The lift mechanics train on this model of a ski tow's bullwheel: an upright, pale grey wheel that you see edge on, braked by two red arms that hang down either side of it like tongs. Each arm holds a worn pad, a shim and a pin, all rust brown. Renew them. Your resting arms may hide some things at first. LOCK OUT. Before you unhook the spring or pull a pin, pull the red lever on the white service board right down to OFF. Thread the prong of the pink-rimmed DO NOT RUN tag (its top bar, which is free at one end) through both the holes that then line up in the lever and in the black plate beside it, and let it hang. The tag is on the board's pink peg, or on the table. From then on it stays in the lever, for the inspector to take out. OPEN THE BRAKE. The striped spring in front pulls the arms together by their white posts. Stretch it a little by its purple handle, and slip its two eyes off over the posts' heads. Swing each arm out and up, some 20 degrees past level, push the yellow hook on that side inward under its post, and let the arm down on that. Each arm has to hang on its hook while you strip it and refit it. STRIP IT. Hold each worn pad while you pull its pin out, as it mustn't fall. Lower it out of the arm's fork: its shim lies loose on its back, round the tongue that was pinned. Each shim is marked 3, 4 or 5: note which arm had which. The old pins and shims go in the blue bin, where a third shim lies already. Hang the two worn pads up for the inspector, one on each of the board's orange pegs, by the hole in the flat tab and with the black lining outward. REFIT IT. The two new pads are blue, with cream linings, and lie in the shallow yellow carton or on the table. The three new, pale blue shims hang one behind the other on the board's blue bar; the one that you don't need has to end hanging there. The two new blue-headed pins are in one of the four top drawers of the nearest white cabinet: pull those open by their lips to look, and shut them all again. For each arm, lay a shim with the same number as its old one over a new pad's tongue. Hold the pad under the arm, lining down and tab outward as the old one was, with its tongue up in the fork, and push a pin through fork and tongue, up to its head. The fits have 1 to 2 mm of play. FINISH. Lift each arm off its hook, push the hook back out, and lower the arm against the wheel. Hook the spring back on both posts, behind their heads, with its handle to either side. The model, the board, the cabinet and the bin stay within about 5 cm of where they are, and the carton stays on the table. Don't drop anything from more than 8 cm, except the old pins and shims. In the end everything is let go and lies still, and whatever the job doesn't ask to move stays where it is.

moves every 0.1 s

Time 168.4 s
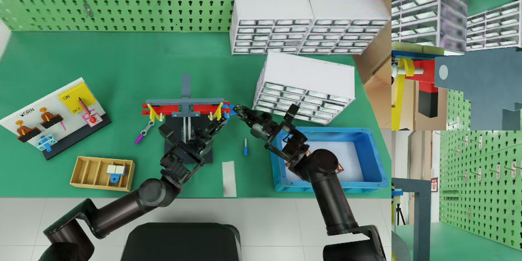C565 R531683353421501562502600501005e595674239 L521679340566501576500400501015e416685247

R500500500500499500523 L497500503
R500500500500499500523 L497500503
R502501502500501500518 L497500503
R501502501500501500505 L497500503
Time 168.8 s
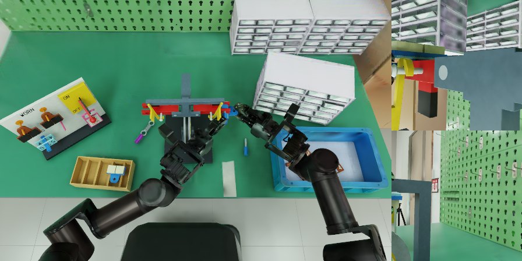C565 R531683353421500561501600501026e595674240 L521679340565501576500400501015e416685247

L497500503
L497500503
L497500503
R503500498 L497500503
R506500495 L497500503
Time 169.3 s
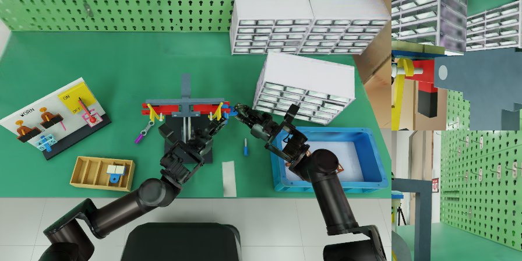C565 R532683352421501561501600501027e595674239 L521679340566501576500400501015e416685247

R509500494 L497500503
R509499494 L497500503
R507499496 L497500503
R507500495 L497500503
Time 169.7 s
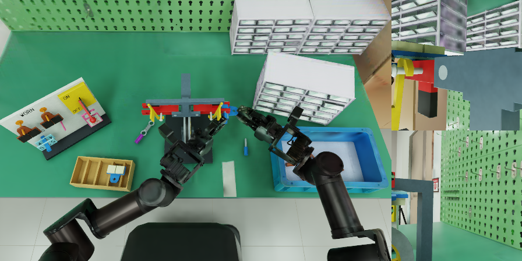C565 R534683350421501561502600501027e597674237 L521679340566501576500400501015e416685247

R508499494 L497500503
R509499494 L497500503
R508499495 L497500503
R507500495 L497500503
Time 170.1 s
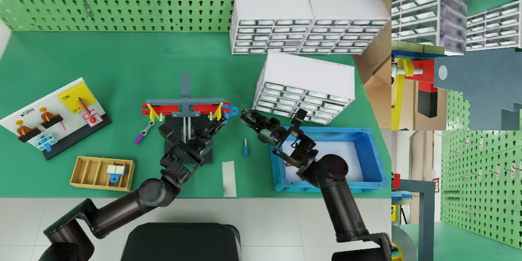C565 R537683348421501561501600501027e599673235 L521679340566501576500400501015e416685247

R507500495 L497500503
R507499495 L498500503
R507499496 L498500503
R505499497 L497500502
